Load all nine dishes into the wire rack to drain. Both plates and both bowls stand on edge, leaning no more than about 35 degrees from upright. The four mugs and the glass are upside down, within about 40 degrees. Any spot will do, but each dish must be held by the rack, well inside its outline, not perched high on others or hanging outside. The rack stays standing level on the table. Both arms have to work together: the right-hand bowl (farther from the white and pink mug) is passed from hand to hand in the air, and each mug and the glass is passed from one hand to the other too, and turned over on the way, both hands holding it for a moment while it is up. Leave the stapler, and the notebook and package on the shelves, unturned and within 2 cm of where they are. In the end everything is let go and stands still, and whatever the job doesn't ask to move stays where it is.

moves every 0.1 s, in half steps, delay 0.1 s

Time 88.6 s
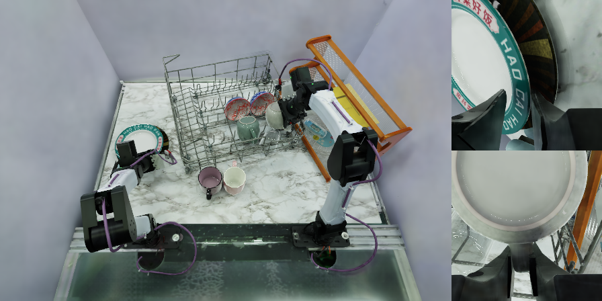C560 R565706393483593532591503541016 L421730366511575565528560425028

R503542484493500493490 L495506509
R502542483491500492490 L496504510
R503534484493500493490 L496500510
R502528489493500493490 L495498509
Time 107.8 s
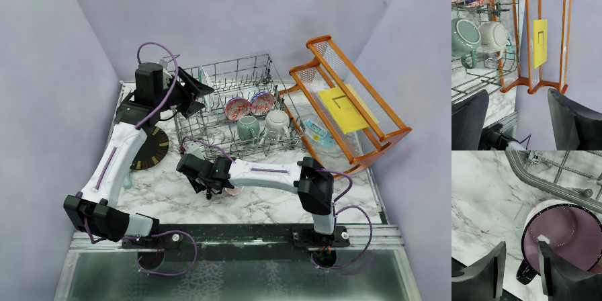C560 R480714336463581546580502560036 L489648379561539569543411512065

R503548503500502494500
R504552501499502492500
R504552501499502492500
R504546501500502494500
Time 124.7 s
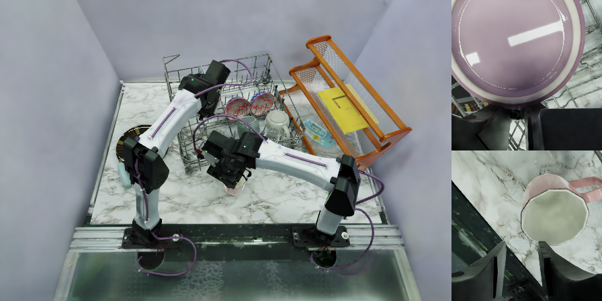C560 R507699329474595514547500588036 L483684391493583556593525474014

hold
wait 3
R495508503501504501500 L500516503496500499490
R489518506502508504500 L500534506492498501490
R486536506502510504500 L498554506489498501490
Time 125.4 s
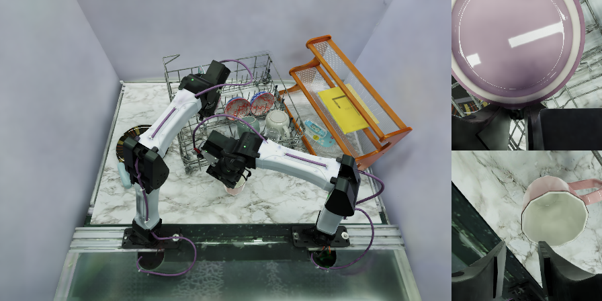C560 R506699330472595515547500588036 L483684391494583555593525473014

R490554505501512501500 L499570504489498501490
R497564500499508499500 L496578502490498499490
R500562503501506499500 L492570503493498496490
R499548504 L492548509497496495490
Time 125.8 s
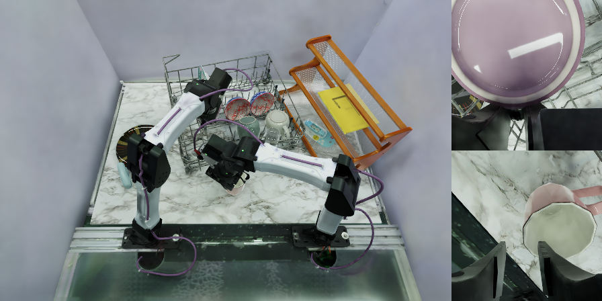C560 R505705330471595515550501587036 L484695390493587549592524471014

R499542504 L491534510500496494490
R499534504 L491524510500496494490
R503534503 L490528505
R506532502500504494500 L486526501494496498490
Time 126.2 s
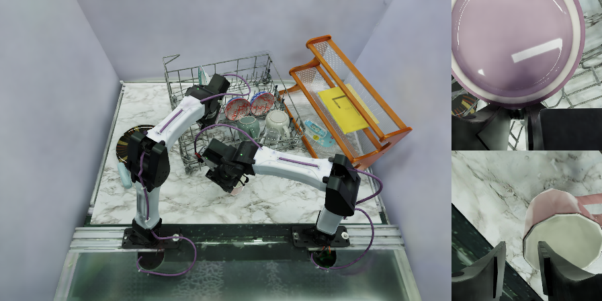C560 R505710330470594516550501586036 L483702390494588547593522471014

R506526502500504494500 L486518501
R506526502500504494500 L487514502
R510526501500504494500 L487518499
R511526499500504494500 L487524497494498500490
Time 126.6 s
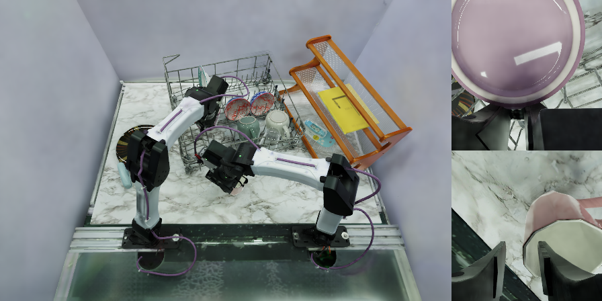C560 R504712330470594516550501586036 L483704390494589546593521471014

R513528498500504494500 L486522495494498500490
R511524499500502494500 L487512499
R510520501500502494500 L487512499
R510516501500502494500 L487508499
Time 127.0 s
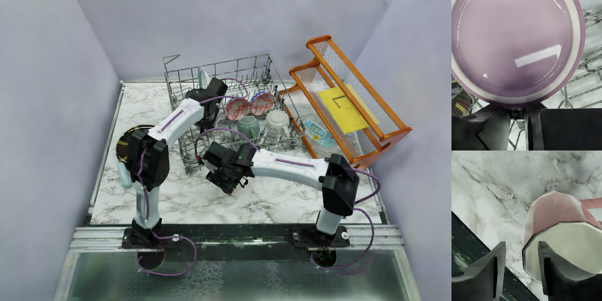C560 R505714330471594515551502586036 L482707390494589545593521471014

R508516499500502494500 L489506498
R508516499500502494500 L487504499
R508516499500502494500 L489506498
R508514499500502494500 L490504499
R508512499 L493502499
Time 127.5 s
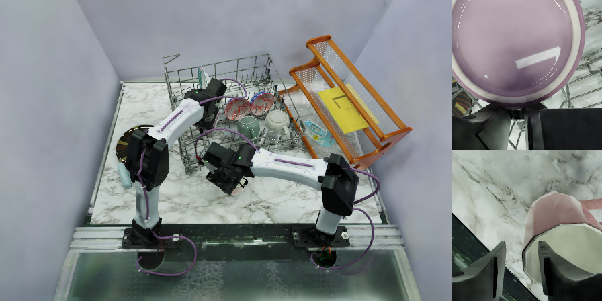C560 R505715330472595515551501586036 L481708390494590544594521471014

R504506501
R504502501
hold
hold
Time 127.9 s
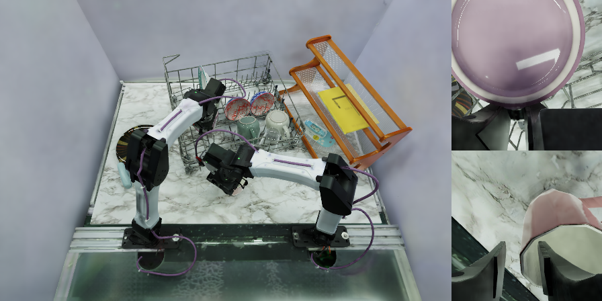C560 R506716330473595515551500586036 L481708390494590544594521472014

hold
hold
R500498500500500500464 L501498499500500500515
R500498500500500500464 L500498500500500500515
R507470493500500497476 L497474473496496502514
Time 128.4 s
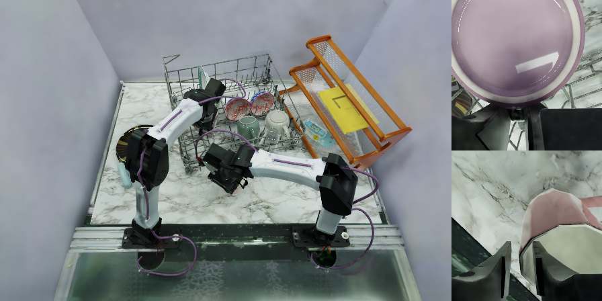C560 R506716330474595516552500586016 L481708390494590544594520472020

R513442482500500494495 L491450447489494504500
R517408469510492498495 L514412430487492494538
R509374460519482506495 L539376423489492479538
R500362457538468523495 L555358423490486459527
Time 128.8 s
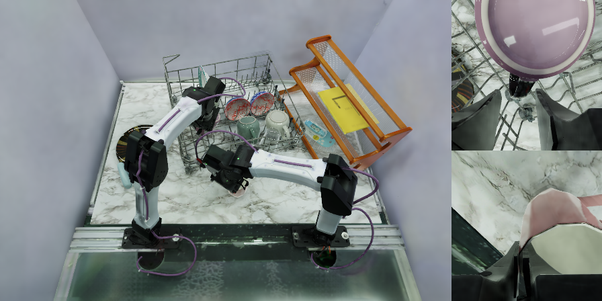C560 R508714327479597514550498586007 L481702387493590542594519473051

R498352460549456538495 L556362416485482444500
R503366476556450542495 L537378413478476438500
R511394491560446537495 L527390412472474435500
R506418508561448533495 L517402414468472434500
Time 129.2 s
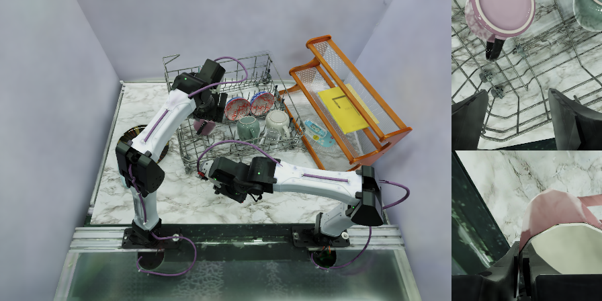C560 R510699317462590523532489594007 L489680380514589544598495480066

R497428519564448533495 L516406413465470431500
R489420525567446536495 L518416401459472432500
R482408527569446540495 L522424394456474432500
R475400528571446544495 L526436387452476433500
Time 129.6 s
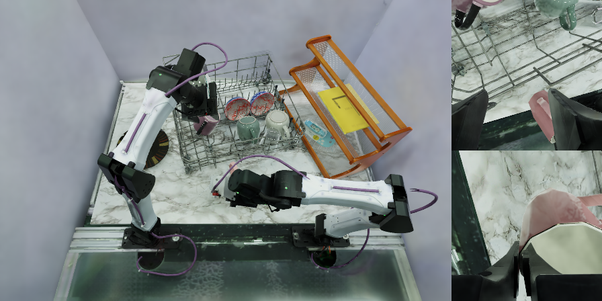C560 R515696316449581530509470595007 L490666371535585539593463496066

R473398527571446547495 L527452382447478437500
R470398527574446547495 L527462382440480438500
R470396527575448548495 L527466385438480440500
R466392526577448549495 L526464389437480439500
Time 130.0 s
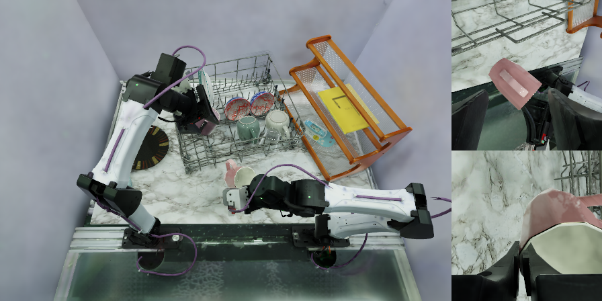C560 R517693318433566533490447584007 L491657356555578530578439515066

R466386526577448552495 L526462389437482439500
R468382530580450552495 L523456395440482438500
R469378529583450555495 L521456398441484440500
R469374526587450556495 L517460405444488445500
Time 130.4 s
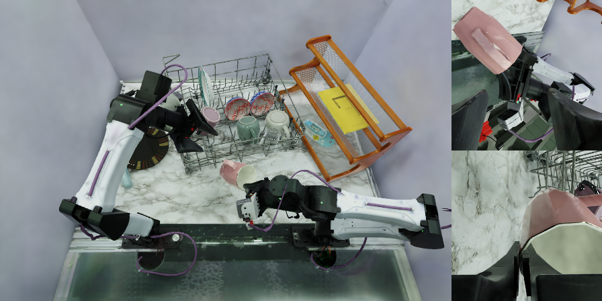C560 R518691321419550531479426564007 L492653340571568520558428539066

R472370523590452556495 L515462414447490451500
R470364519595452555495 L512470433456494459500
R470356513598452555495 L510480447463496467500
R469354510600454554495 L509486468470500476500
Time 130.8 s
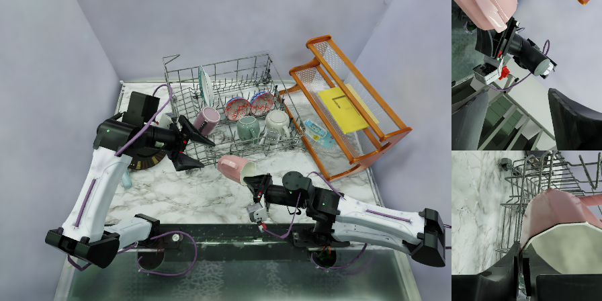C560 R518692326410535527477410538007 L492649328582555515539426555066

R472352507601456552495 L509490484476502484500
R471358506596460548495 L510494495480504490500
R471366506590462543495 L510500498483504493500
R473374503577468536495 L507502498484504494500
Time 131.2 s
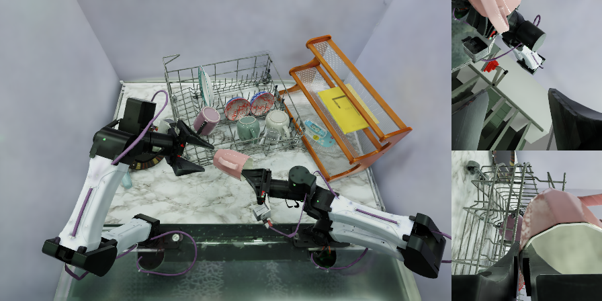C560 R516688331404519520482402508007 L492648325585551514534427559066

R477378501569474534495 L507502498484504494500
R484384491557480532495 L505502497487504497500
R488386487547484531495 L504502496490504496500
R492392488540488530495 L501502496494502498500
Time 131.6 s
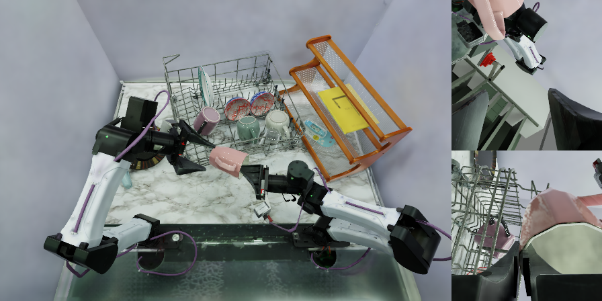C560 R513686333402513514485402491007 L493647325586549510533429562066

R495398490536490529495 L500502494
R495402493533492526495 L498502496
R497406495531494525495
R496412496530494524495
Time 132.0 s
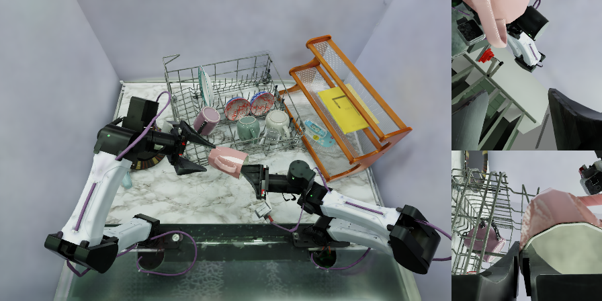C560 R513684332401510511488402486007 L493648325587548508533430563066

R497418497525496523495
R500426500520498520495
R499440501515500516495
R501462501509502511495
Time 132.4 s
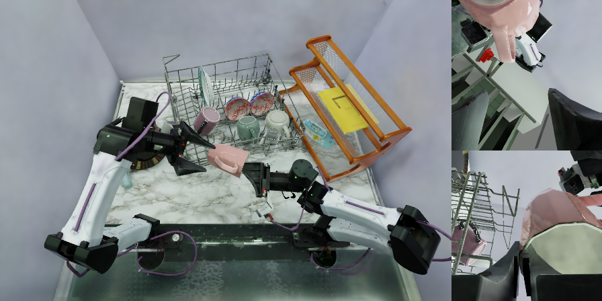C560 R512676331400503509495403477007 L493648325587549508533430564066

R501486501
R500504503
R500512503496502496495
R500514503496502496495
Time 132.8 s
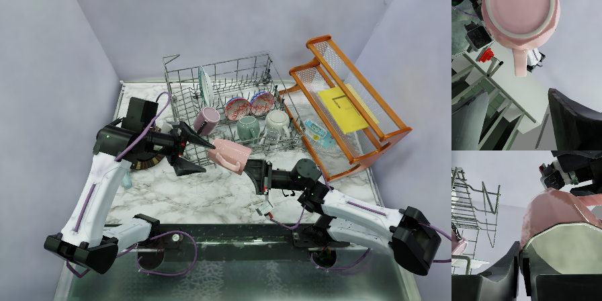C560 R512671331400497509500404473007 L493648325587548508533430564066

R499514501496500496495
R499514501496500496495
R499514501496500496495
R499514501496500496495
R499512501
R499510501
R500508500
R500506500
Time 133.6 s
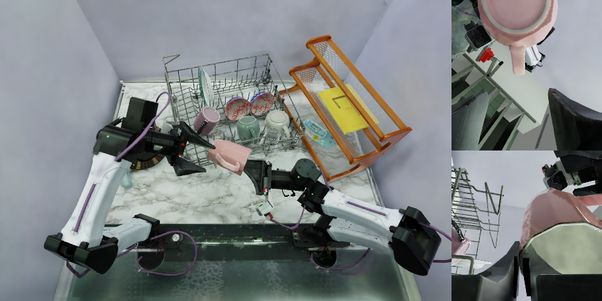C560 R512672331400498509499404474007 L493648325587548508533430564066

R500504500
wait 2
L505504507
L509506511503498500500
L516512512
L523518513
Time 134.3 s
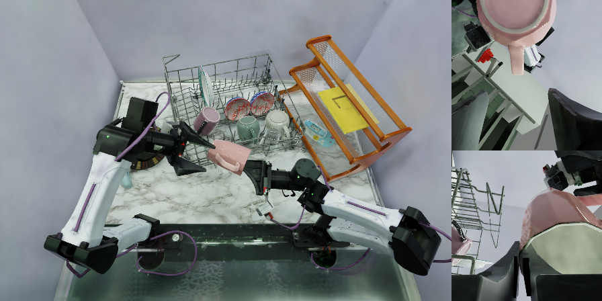C560 R512672331400499509499403474007 L493648325587549509532431564066

L529518510507500501500
L533514508508500499500
L533510508510498498500
L529508510510498498500
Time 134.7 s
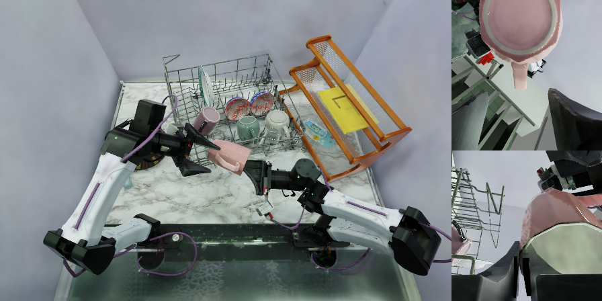C560 R512672331400499509499403474007 L497652326586550508533431565066

L523504510507498498500
L522502509507498498500
L520504507507500498500
L522508506507500498500
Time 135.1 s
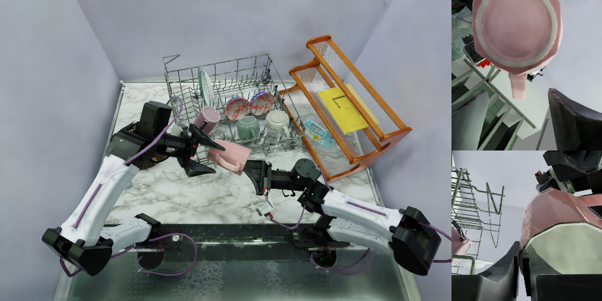C560 R512672331400499509499403474007 L500653326586550510533431564066

L520506504507500498500
L519506503507502498500
L514502502507502498500
L511498502507502498500
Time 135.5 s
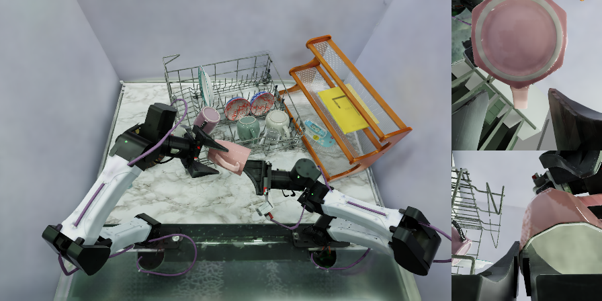C560 R512672331400499509499403474007 L502655326586550510533431564066

L509498502
L507498501
L507498501
L507498501
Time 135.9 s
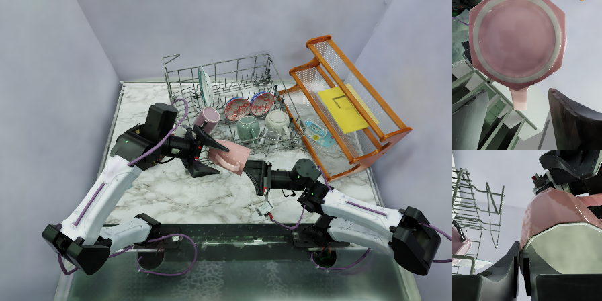C560 R512672331400499509499403474007 L502655326586550510533430563066

L507498501
L504500501
hold
hold
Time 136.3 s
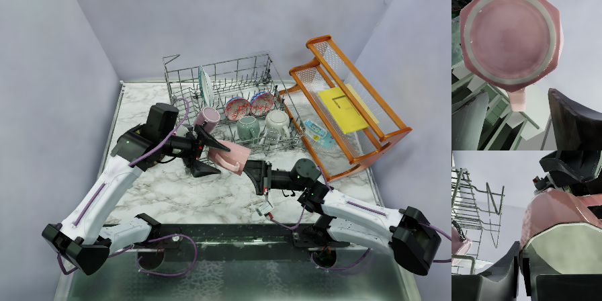C560 R512672331400499509499403474007 L503654327586549510533429562066

hold
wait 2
L503500497
L505498494
L505498494499500499460
